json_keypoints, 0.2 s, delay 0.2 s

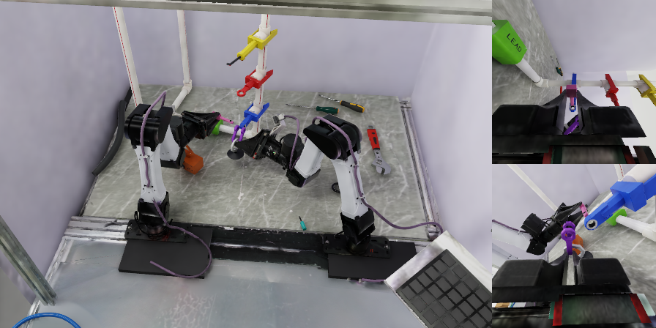R 287 75 137, 50 86 11, 68 -31 -66, 10. L 393 173 154, 90 -43 0, -1 -3 100, 19. Camera -740 -45 1165, 67 7 -74, 9 -100 -1
{"right": {"points": [227.6, -28.4, 124.4, 277.3, 79.4, 147.1, 297.7, 70.0, 127.5]}, "left": {"points": [285.2, 224.8, 154.6, 393.1, 172.1, 173.8, 393.5, 173.1, 134.3]}}

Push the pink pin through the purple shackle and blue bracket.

{"right": {"points": [212.5, -17.0, 118.7, 273.9, 84.3, 140.4, 283.2, 80.4, 123.1]}, "left": {"points": [285.2, 224.8, 154.5, 393.2, 172.3, 164.1, 393.4, 172.9, 144.1]}}
